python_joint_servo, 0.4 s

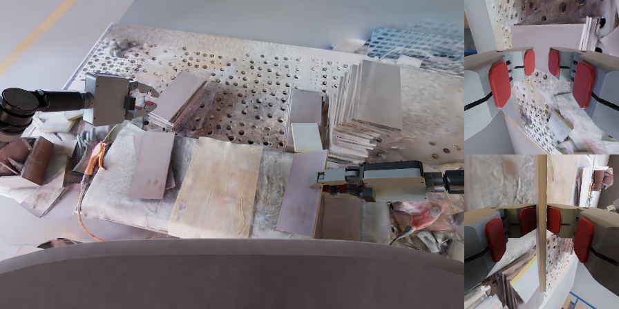R joints -99 77 -77 125 67 -98 28, 318 -240 118, 21 76 -62, 17 59 79, 11. L joints 3 47 40 -70 22 -6 -34, 659 304 122, 64 -34 -69, -60 33 -73, 25. Torso joints 142. Base. Camera 79 -2 760, 47 1 -88, 0 -100 -1
right.servo_j([-1.733, 1.348, -1.349, 2.183, 1.168, -1.705, 0.488])
right.gripper.move(0.011)
left.servo_j([0.057, 0.812, 0.700, -1.215, 0.384, -0.106, -0.595])
left.gripper.move(0.025)
torso.move(0.142)
base.move(0.000, 0.000, 0.000)

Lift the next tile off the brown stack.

right.servo_j([-1.726, 1.372, -1.383, 2.004, 1.112, -1.618, 0.341])
right.gripper.move(0.010)
left.servo_j([0.134, 1.059, 0.779, -0.956, 0.244, -0.039, -0.705])
left.gripper.move(0.035)
base.move(0.000, 0.000, -0.001)
